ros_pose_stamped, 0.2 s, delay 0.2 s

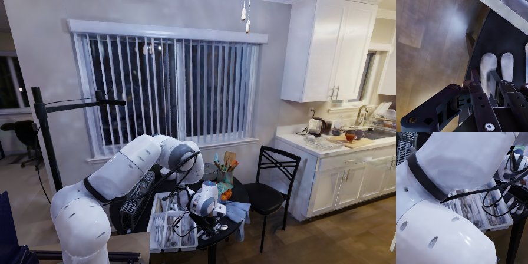R 469 360 30, 0 -1 -100, -43 90 -1, 17. Camera 238 -502 926, 18 94 -29, 98 -19 0
pose: {position: {x: 0.4687, y: 0.3604, z: 0.0302}, orientation: {x: -0.222, y: 0.975, z: -0.003, w: 0.000}}
gripper: {position: 0.0175}

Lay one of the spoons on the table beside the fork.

pose: {position: {x: 0.4704, y: 0.3637, z: 0.0152}, orientation: {x: -0.210, y: 0.978, z: -0.005, w: 0.000}}
gripper: {position: 0.0003}
